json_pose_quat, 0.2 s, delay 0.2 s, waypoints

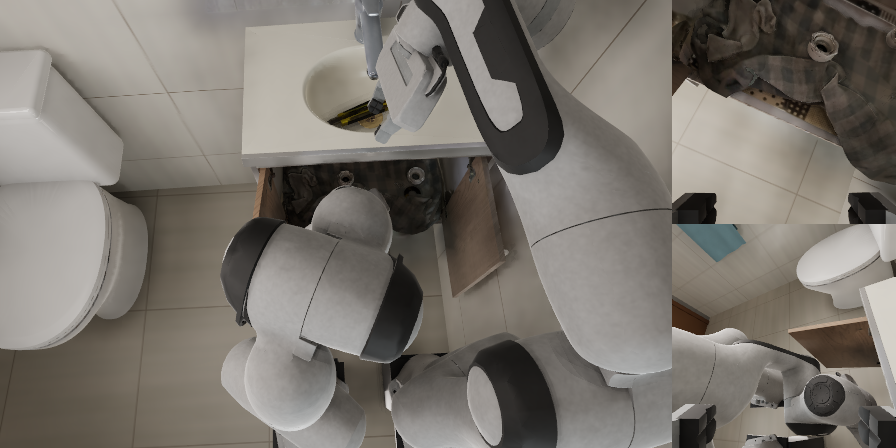R 375 -12 664, -45 50 -74, 86 1 -52, 77. L 380 24 184, 18 -4 -98, 40 -91 11, 69. Camera 29 56 1199, 33 0 -94, -5 -100 -2
{"right": {"position": [0.375, -0.012, 0.664], "rotation": [0.361, -0.703, -0.612, 0.006], "gripper": 0.077}, "left": {"position": [0.380, 0.024, 0.184], "rotation": [0.039, 0.973, 0.208, 0.086], "gripper": 0.069}}

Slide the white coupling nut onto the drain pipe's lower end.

{"right": {"position": [0.376, -0.013, 0.664], "rotation": [0.362, -0.701, -0.614, 0.009], "gripper": 0.078}, "left": {"position": [0.413, 0.016, 0.157], "rotation": [0.019, 0.966, 0.211, 0.148], "gripper": 0.072}}
